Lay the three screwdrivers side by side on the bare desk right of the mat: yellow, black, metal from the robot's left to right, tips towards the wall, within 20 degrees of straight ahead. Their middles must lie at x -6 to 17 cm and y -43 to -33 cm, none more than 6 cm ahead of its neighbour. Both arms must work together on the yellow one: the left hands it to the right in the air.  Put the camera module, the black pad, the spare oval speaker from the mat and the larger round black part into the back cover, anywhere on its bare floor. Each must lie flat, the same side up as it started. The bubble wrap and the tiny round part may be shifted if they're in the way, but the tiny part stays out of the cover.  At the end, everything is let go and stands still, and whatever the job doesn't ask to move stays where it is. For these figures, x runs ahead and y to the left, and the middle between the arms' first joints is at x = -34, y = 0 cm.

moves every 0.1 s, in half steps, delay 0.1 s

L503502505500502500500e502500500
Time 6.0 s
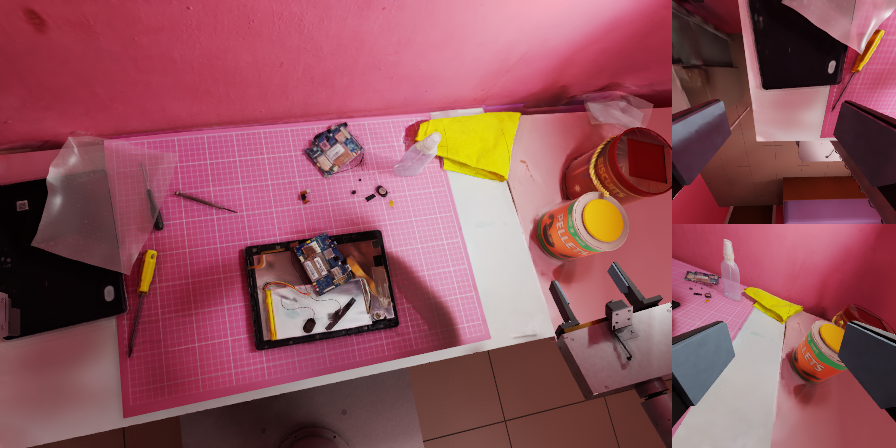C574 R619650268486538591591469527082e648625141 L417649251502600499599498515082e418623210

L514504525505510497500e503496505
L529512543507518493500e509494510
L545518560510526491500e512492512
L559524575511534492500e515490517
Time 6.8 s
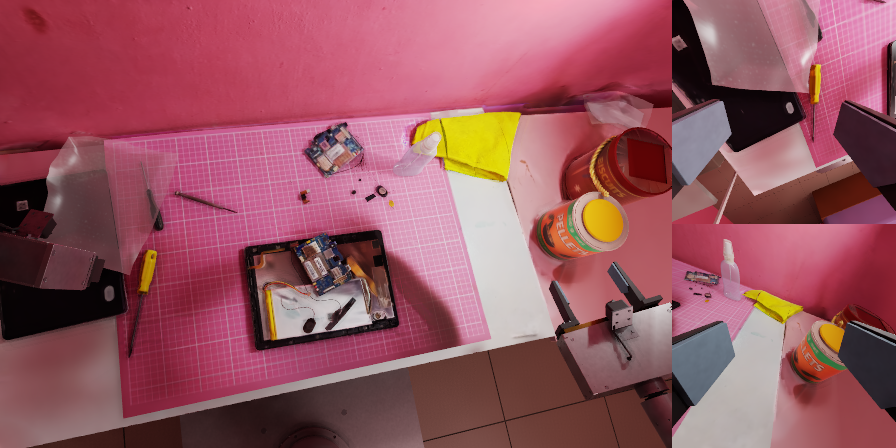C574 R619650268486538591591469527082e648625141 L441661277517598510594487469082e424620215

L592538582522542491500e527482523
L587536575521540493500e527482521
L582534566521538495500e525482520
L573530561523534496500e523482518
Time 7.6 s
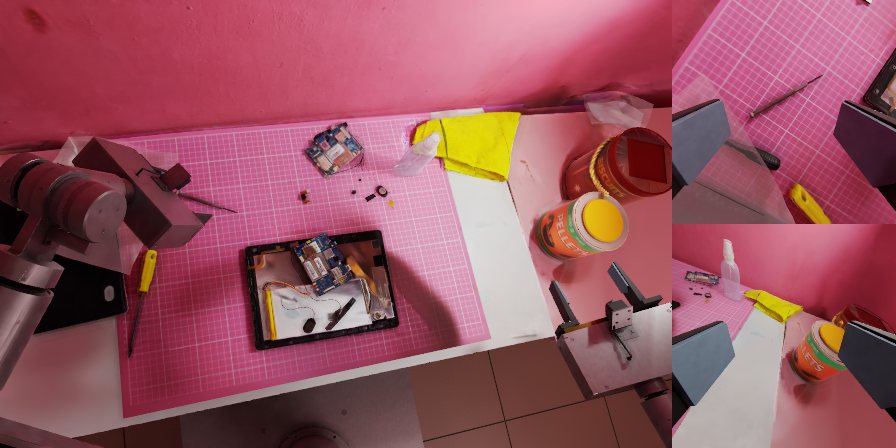C574 R619650268486538591591469527083e648625141 L472676302533591525565497424082e434614222

L514504516508508501500e506496503
L505498509e500498500
L501494506
L499494506
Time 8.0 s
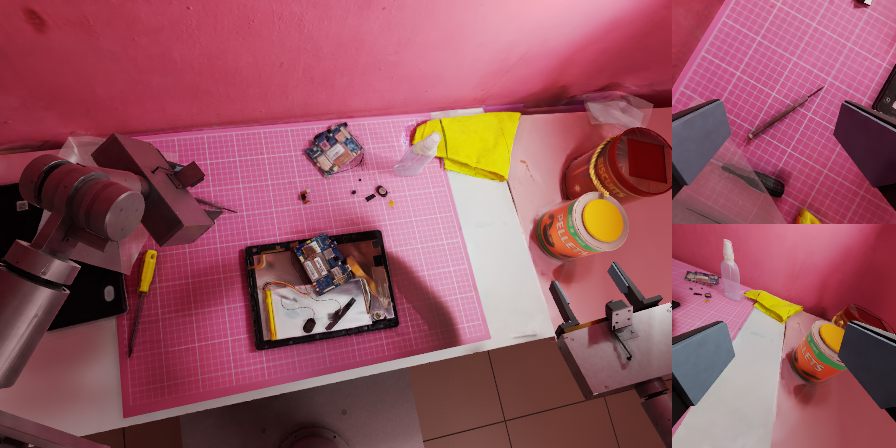C574 R619650268486538591591469527082e648625141 L474677303534591526562499422082e435613223

L499494506
L497496504
L499496504
L499498504
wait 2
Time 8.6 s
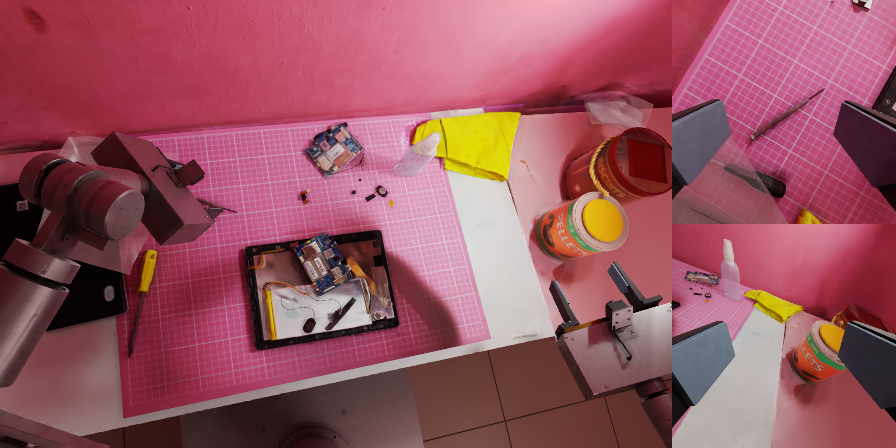C574 R619650268486538591591469527082e648625141 L474677304534590526562500422082e435613223

hold
hold
L500504500500500498469
L500510502500500498469
L500512502500500500483
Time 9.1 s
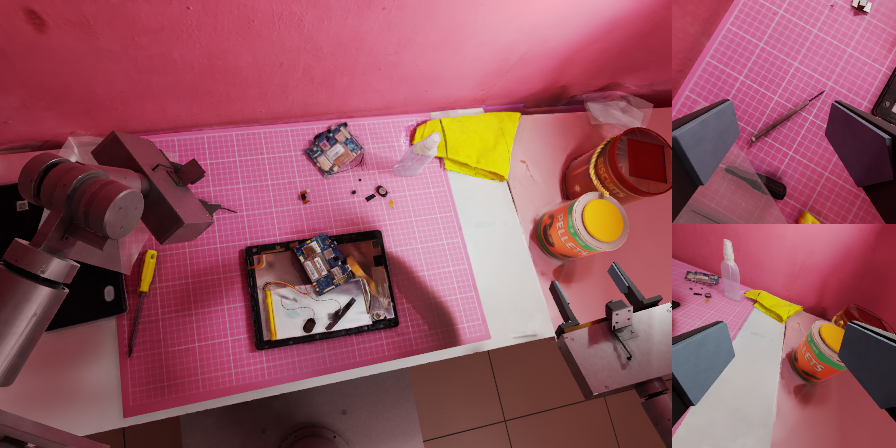C574 R619650268486538591591469527082e648625141 L474677304534590527562499422056e435613223

L502508502500500500495
L502508502
L500508502e483496503
L500506500e481494505
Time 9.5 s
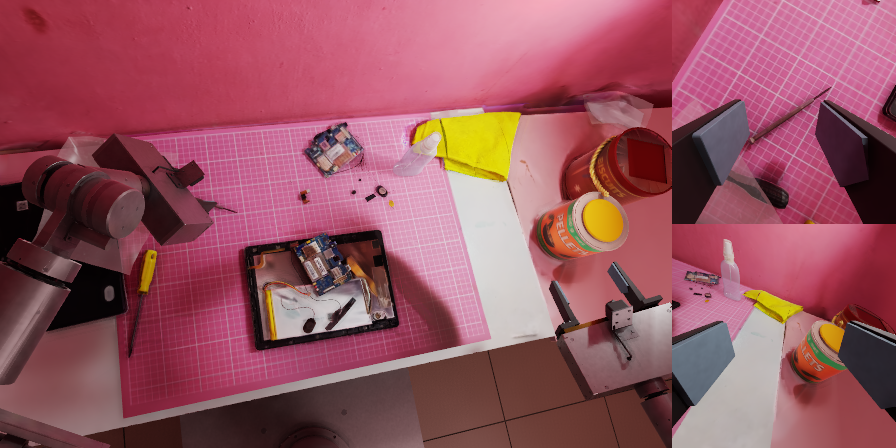C574 R619650268486538591591469527082e648625141 L475679304535590526562498422052e435613223

L498506500
L500506502
L500504502
L500504502
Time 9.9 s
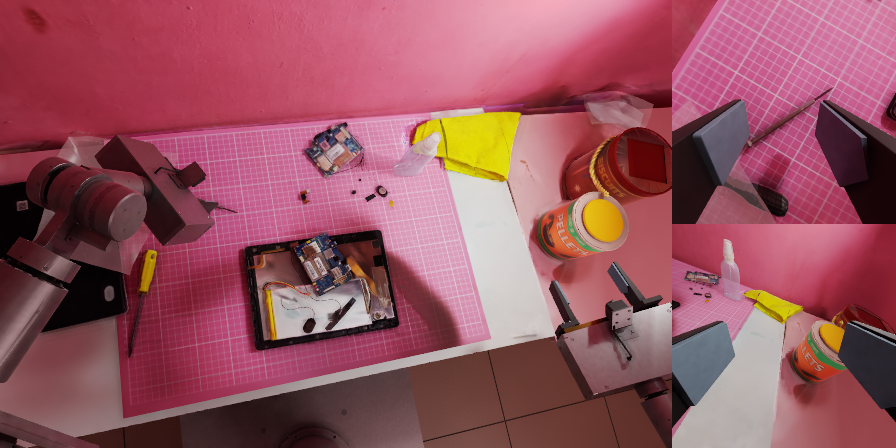C574 R619650268486538591591469527082e648625141 L474680305534590527563499422052e433612224

L500504500
L500504500e488496502
L502504500e485494504
L498504502
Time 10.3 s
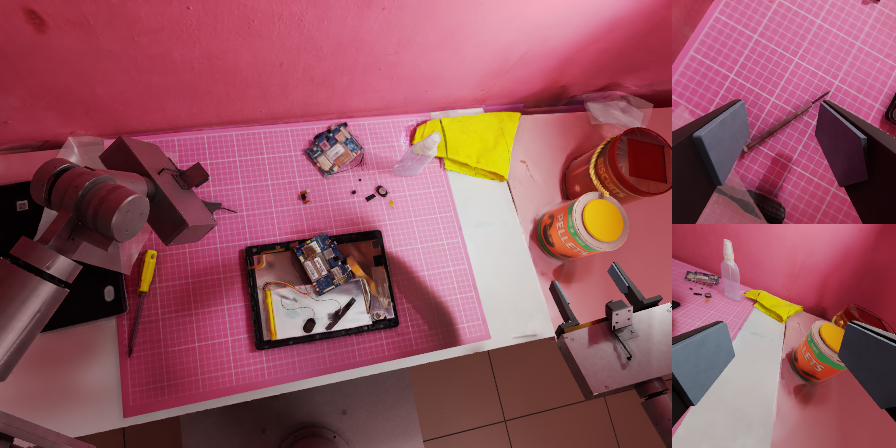C574 R619650268486538591591469527082e648625141 L475681305535590527562499422052e433611224

L498506502
L500506502
L502504500
L502504500
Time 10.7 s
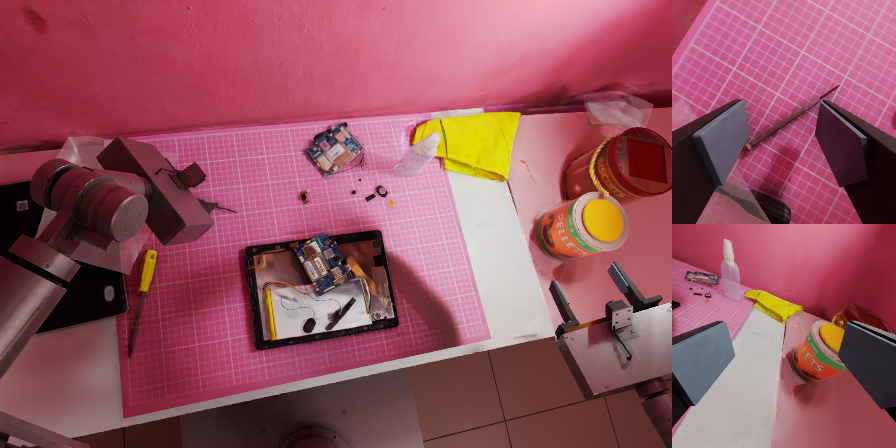C574 R619650268486538591591469527082e648625141 L474683305534590527563499422052e432610225

L500504500
Le490498500
Le489498502
hold
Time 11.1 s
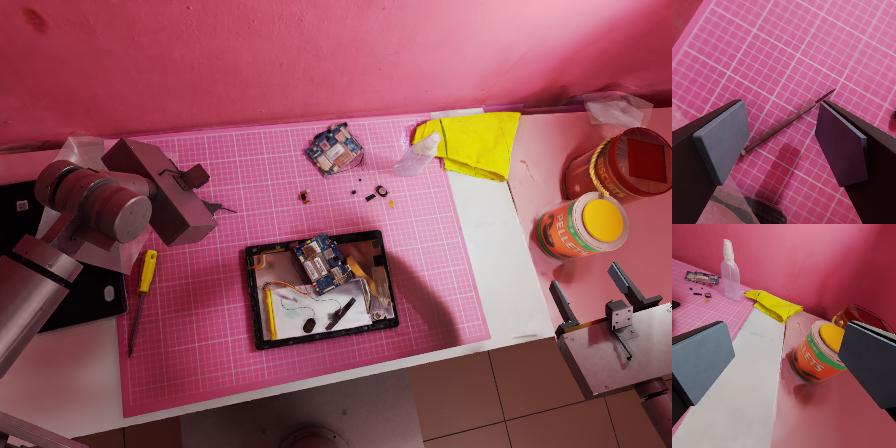C574 R619650268486538591591469527082e648625141 L475683305535590527562499422052e432610225

hold
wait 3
L500506500
L500512498
L500514498
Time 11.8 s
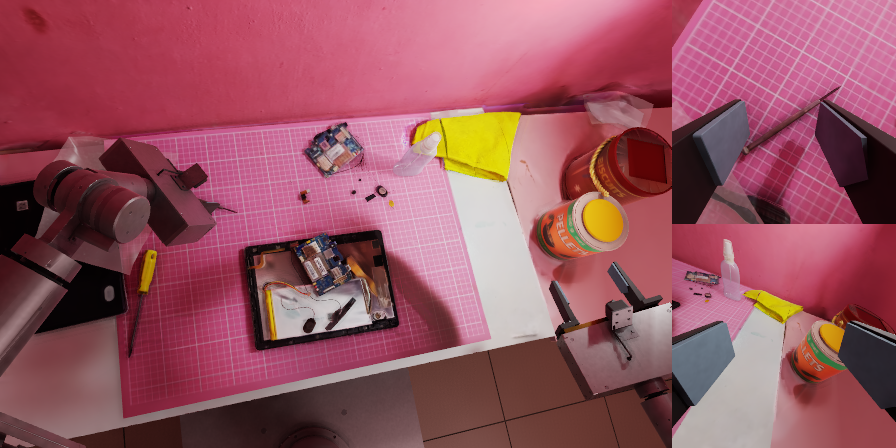C574 R619650268486538591591469527082e648625141 L474684305534590527563499422052e432610225

L500512498
L497510493
L493506491
L496504485497504506500
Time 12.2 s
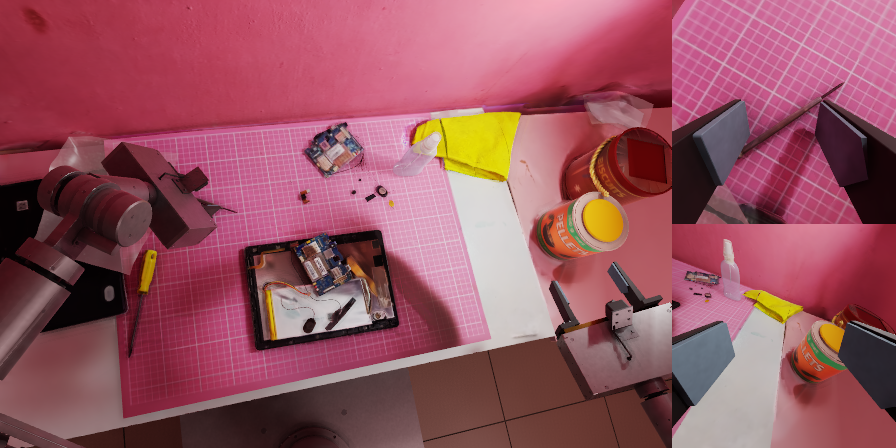C574 R619650268486538591591469527082e648625141 L474686304535590527562499422052e432610225

L497502481494510509500
L502500488497508508500e494484511
L500500490497508508500e494484511
L494500487495510507500
